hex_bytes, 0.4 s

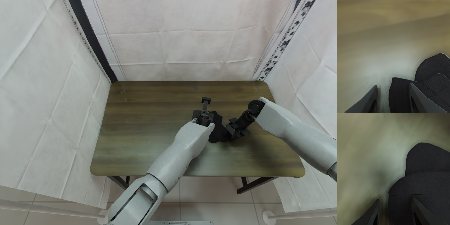R 302 771 371, -41 87 -27, -54 1 84, 39. L 185 772 506, 16 71 68, 98 -1 -22, 39. Base. Head 0 56. Camera 797, 0 83 56, 100 0 0

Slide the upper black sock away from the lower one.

8768157257E87F58068F58FC8187407FF82B80F8E0800800800800800
